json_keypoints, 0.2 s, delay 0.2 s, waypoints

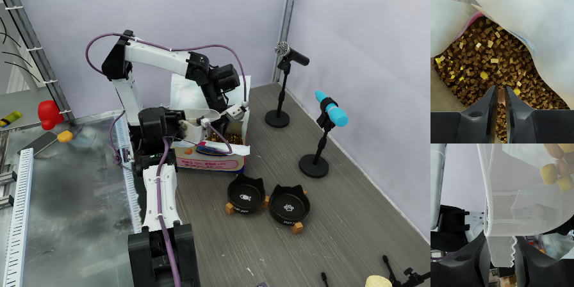R 84 117 315, 46 87 -19, 4 -23 -97, 26. L 276 134 155, 20 -51 -84, -92 -39 2, 7. Camera 8 -529 843, 24 65 -72, 94 -34 0
{"right": {"points": [28.7, 12.6, 337.3, 83.3, 121.9, 337.1, 85.0, 111.3, 292.3]}, "left": {"points": [251.8, 195.1, 255.4, 263.3, 129.1, 155.0, 288.0, 139.5, 154.5]}}

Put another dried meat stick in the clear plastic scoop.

{"right": {"points": [28.3, 12.5, 336.6, 83.5, 118.9, 324.8, 84.5, 114.4, 305.3]}, "left": {"points": [242.2, 198.3, 295.5, 257.1, 133.8, 194.9, 275.4, 141.7, 194.6]}}
